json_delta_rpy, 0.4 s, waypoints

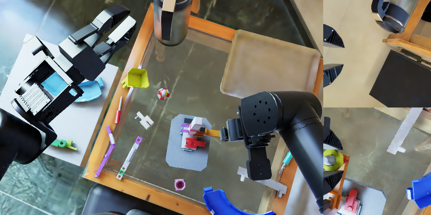R 341 -141 98, -1 2 -100, -44 90 2, 35. L 444 179 429, 89 -45 1, 17 36 92, 29. Camera 172 16 1086, 18 6 -98, 31 -95 0

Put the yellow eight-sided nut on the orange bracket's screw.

{"right": {"position": {"x": 0.2, "y": 0.3, "z": 1.9}, "rotation": {"roll": -0.4, "pitch": -0.6, "yaw": 49.1}, "grip": 0.00}, "left": {"position": {"x": 0.1, "y": -0.2, "z": 0.0}, "grip": 0.31}}
